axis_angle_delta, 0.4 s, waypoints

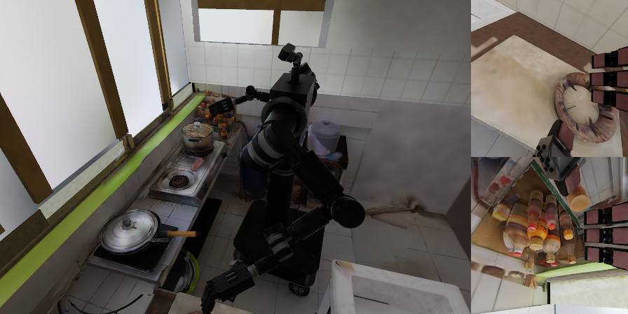R 682 -562 267, 19 28 -94, 98 -4 18, 63, tips -27 91 161, -23 156 182, -25 178 157, -24 197 129. L 19 838 172, 62 -6 -78, -2 -100 7, 82, tips -27 -96 159, -5 -184 190, -12 -204 163, -11 -222 133. Camera -197 1288 1226, 30 -77 -56, -93 -37 0

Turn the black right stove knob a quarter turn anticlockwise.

right position: -5.0 -0.1 5.1; rotation: -0.71 -0.68 0.19 0.4; gripper: 6.2; thumb: 0.1 0.0 0.0; index: 0.0 0.0 0.0; middle: 0.0 0.0 0.0; ring: 0.0 0.0 0.0
left position: 0.0 0.0 0.0; gripper: 8.2; thumb: 0.0 0.0 0.0; index: 0.0 0.0 0.0; middle: 0.0 0.0 0.0; ring: 0.0 0.0 0.0
